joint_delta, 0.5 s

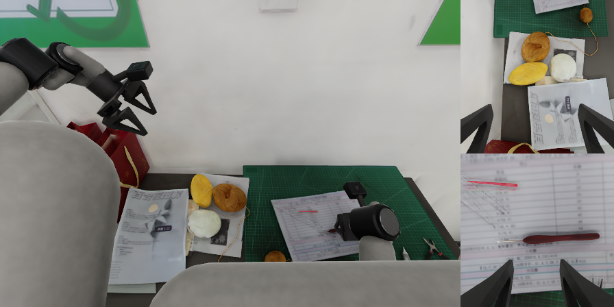R joints 38 3 4 -145 -67 75 -71, 362 -257 75, 39 8 -92, 9 -99 -5, 43. L joints -25 71 -8 -110 19 13 -89, 503 262 354, -2 -57 -82, -100 3 0, 79. Torso joints 687. Base. Camera 62 58 685, 70 1 -71, 0 -100 -2

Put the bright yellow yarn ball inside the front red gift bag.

R446476417553427510475509 L500500500500500500500499 B500500500
